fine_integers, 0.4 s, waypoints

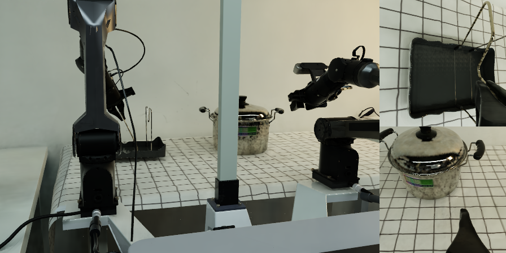R 174 -303 192, 86 -3 -51, -3 -100 0, 44. L 388 216 147, 48 -40 -78, -5 -90 43, 3. Camera -736 299 326, 95 -26 -19, -27 -96 1
17356,-30288,19156,27081,-440,15501,4369,38765,21594,14651,26100,868,6880,257

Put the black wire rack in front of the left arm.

17414,-30255,19161,27086,-453,15539,4414,38765,21594,13051,26057,1143,6701,0
